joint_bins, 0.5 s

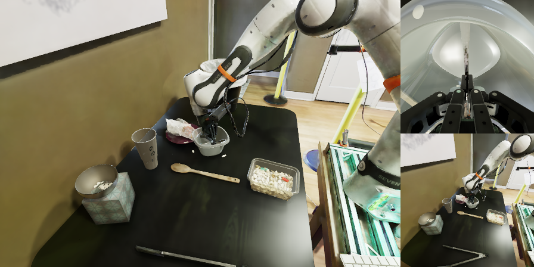R joints -25 48 15 -95 -15 123 4, 572 -126 44, -31 6 -95, -15 -99 -1, 6. Camera 341 560 637, 32 -74 -59, -93 -38 -3

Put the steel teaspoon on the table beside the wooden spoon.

123 93 133 104 135 118 126 1
